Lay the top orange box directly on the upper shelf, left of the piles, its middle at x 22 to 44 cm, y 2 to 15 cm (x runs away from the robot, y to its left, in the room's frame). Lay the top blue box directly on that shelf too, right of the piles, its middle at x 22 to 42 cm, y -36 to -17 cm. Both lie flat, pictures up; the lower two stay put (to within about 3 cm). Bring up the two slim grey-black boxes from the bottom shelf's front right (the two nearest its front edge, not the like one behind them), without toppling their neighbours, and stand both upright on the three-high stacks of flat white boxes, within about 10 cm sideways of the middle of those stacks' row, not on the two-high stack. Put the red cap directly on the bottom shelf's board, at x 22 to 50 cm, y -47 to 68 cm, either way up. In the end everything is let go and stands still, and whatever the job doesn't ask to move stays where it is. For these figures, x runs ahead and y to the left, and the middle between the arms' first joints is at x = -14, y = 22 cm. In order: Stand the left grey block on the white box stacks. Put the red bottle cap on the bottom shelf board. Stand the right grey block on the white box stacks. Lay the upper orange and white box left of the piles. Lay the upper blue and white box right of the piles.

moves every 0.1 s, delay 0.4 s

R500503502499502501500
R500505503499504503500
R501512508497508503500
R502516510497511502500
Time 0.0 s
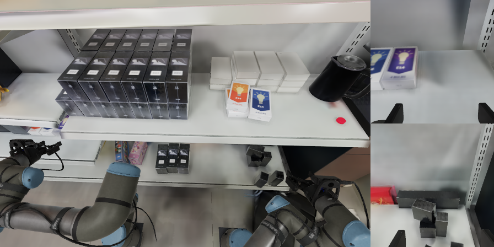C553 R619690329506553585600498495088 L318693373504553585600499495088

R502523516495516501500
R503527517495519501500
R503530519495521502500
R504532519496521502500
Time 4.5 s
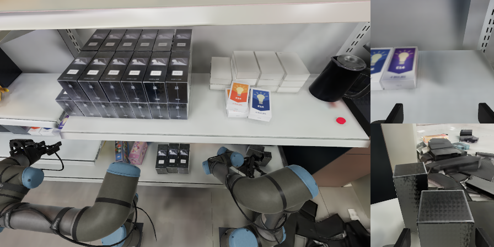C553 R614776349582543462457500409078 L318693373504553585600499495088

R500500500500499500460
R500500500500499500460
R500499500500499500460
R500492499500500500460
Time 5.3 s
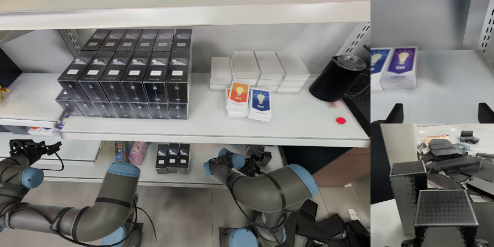C553 R616777348582542462458500409046 L318693373504553585600499495088

R499494501
hold
hold
hold
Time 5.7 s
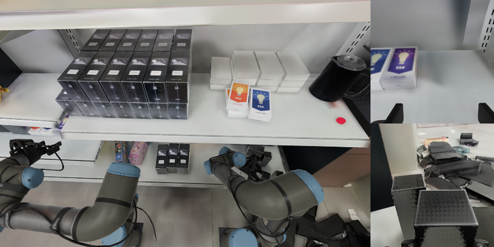C553 R616771347582542462458500409046 L318693373504553585600499495088

hold
R500495497500499500490
R500490493500498500490
R502477484500494500490
R502467478500491501490
R509452471500487501490
R514445468500485502490
R525439472500483501490
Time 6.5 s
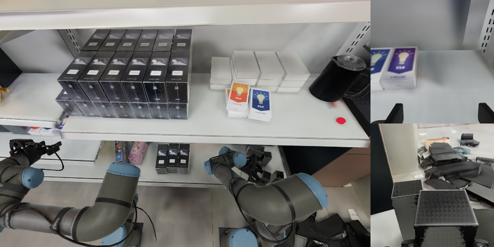C553 R616768346583542463459500409046 L318693373504553585600499495088

R530438478500483501490
R535437486500483500490
R537438488501483500490
R536437490501483500490
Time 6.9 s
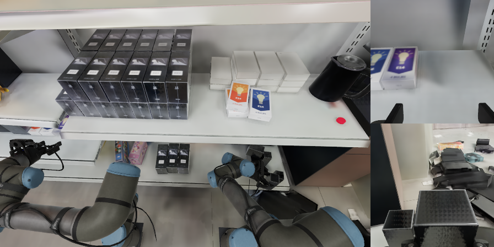C553 R620751336587544477474499403046 L318693373504553585600499495088

R534435490501484500490
R529436489500485500490
R526438488500486500490
R522442487500487500490
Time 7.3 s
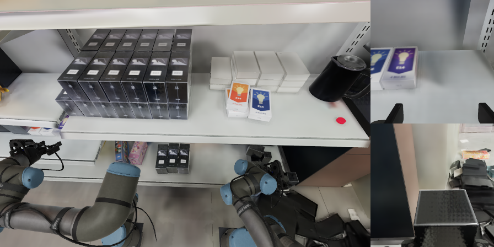C553 R632728331590544496496500400046 L318693373504553585600499495088

R519443487500488500490
R516444486500488500490
R514443486499488500490
R514441485499488500490
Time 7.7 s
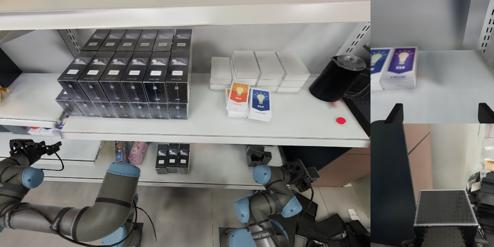C553 R642706328589544514515500401046 L318693373504553585600499495088

R513439486499488501490
R511434489500486501490
R509431493500485501490
R504428498500485500490
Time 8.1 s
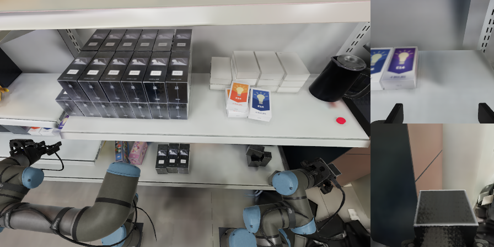C553 R648685323585545527530500405046 L318693373504553585600499495088

R501427501499486500490
R496427503499486500490
R494427501499486500490
R489431504499486500490
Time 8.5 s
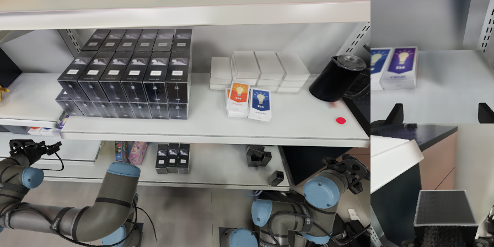C553 R651661320579546541546500411046 L318693373504553585600499495088

R486435507499487500490
R481445520500487500490
R478452530501487500490
R472463546502486499490
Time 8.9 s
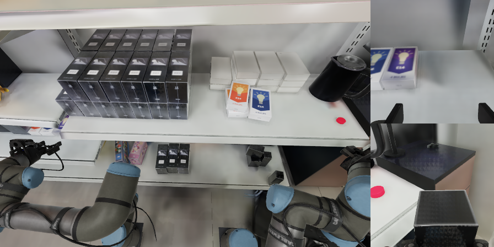C553 R650634321570546554561500421046 L318693373504553585600499495088

R468467554502486498490
R463473559502487498490
R462474559501488499490
R461477559501489499490
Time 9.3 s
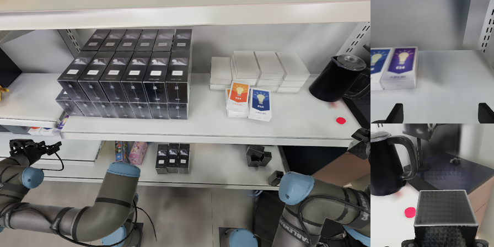C553 R643614328560546566574500432046 L318693373504553585600499495088

R461478559501489499490
R460479559502489499490
R460479558502489499490
R459479558503490499490
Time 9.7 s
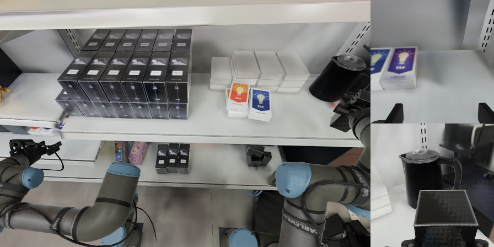C553 R629604349549543575584500445046 L318693373504553585600499495088

R458480558503491499490
R458481558503491499490
R458482558504491499490
R457486559504491498490
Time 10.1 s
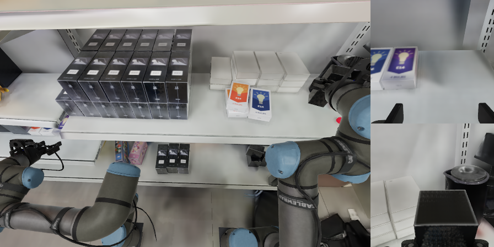C553 R614596370539541583590500457046 L318693373504553585600499495088

R456491559504491499490
R458498558501492499490
R459503557500492500490
R463506552498494500490
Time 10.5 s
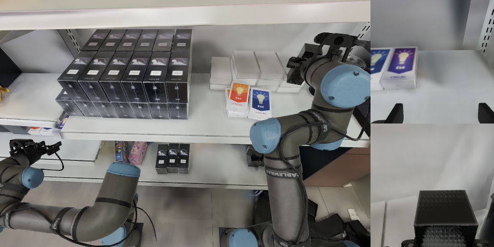C553 R599590391530537588595501468046 L318693373504553585600499495088

R467506547498494500490
R473505536496495500490
R477506531494495501490
R485509519494497501490
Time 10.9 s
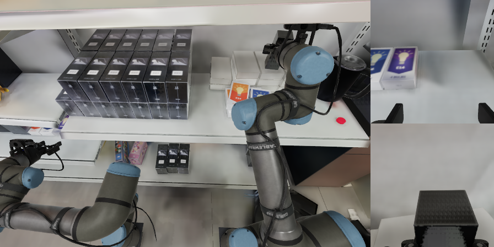C553 R583589412521535591597500478046 L318693373504553585600499495088

R491514512496499501490
R498514503
R500510501
R501504499
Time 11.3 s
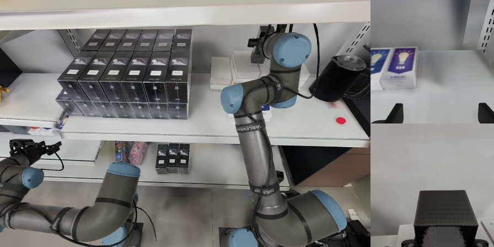C553 R573591425515540590599500484046 L318693373504553585600499495088

R501502499
hold
hold
hold
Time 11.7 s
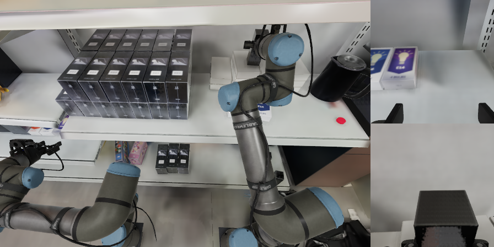C553 R572595427514542589599500484046 L318693373504553585600499495088

R501499499500500500529
R500499499500500500529
R500500499500500500529
R500500499500500500521
R499500494500500500508
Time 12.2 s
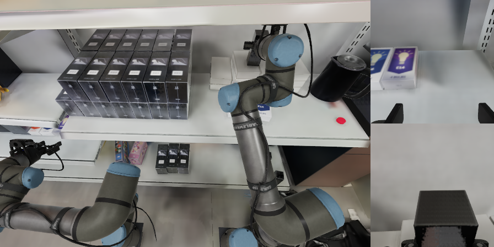C553 R572596427514542589599500484046 L318693373504553585600499495088

R497499489
R495499476
R494499467
R503502458498499500514
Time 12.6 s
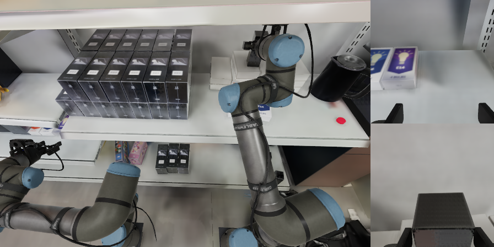C553 R572596426514542589599500484075 L318693373504553585600499495088

R512505457496498501514
R530512454493498501513
R541516453491498501500
R551520454489498501500
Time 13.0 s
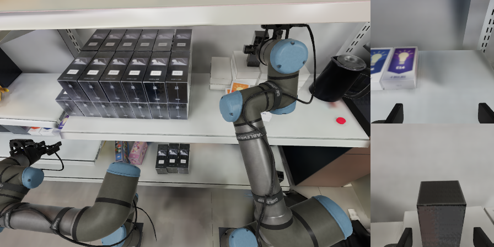C553 R571595417514542589599500484074 L318693373504553585600499495088

R553520456488497502500
R555520458487498502500
R556519458487498502500
R556519459487499501500
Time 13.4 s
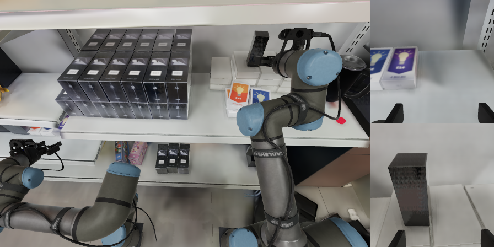C553 R582599401512550586599500487088 L318693373504553585600499495088

R556520460486498502500
R556519460486498501500
R557519461485498502500
R557519461485499501500
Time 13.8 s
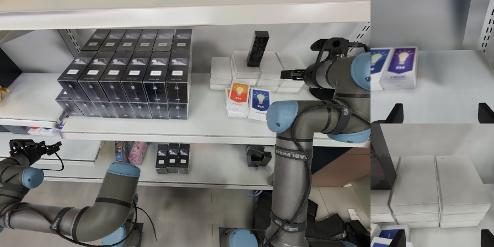C553 R602607386508564577599500490088 L318693373504553585600499495088

R557519461485499502500
R554520464486498501500
R552521467487498502500
R544522475488498501500
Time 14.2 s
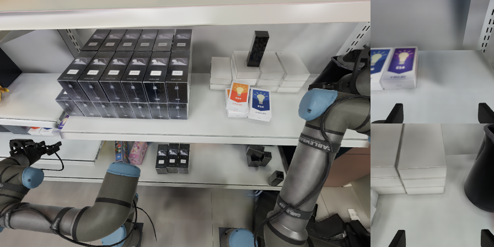C553 R623613372505577564600500492088 L318693373504553585600499495088

R539524481489499501500
R526524493492499500500
R518524500494500501500
R507517504497500500500
